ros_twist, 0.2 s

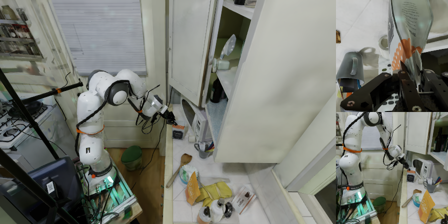R 591 14 153, 48 -47 -74, 71 70 1, 16. Camera -10 -688 1025, 46 62 -63, 80 -60 0

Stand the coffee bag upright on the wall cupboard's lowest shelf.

twist: {linear: {x: -0.011, y: 0.010, z: 0.122}, angular: {x: 0.01, y: 0.01, z: 0.00}}
gripper: {position: 0.000}
